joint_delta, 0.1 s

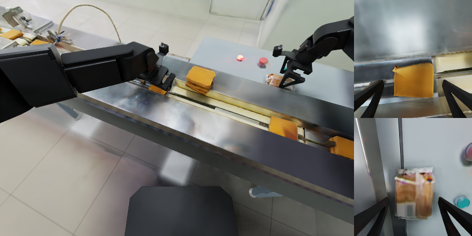R joints -66 38 57 -32 -39 76 56, 652 -406 41, 4 12 -99, 92 -39 -1, 85. L joints 65 -29 -86 88 74 29 -60, 627 96 39, 29 -17 -94, -51 -86 0, 99. Torso joints 100. Base. Camera 220 26 458, 51 0 -86, 0 -100 0

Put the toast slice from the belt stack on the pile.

R500500500501502492485502 L495503500495498497505501 B500500500
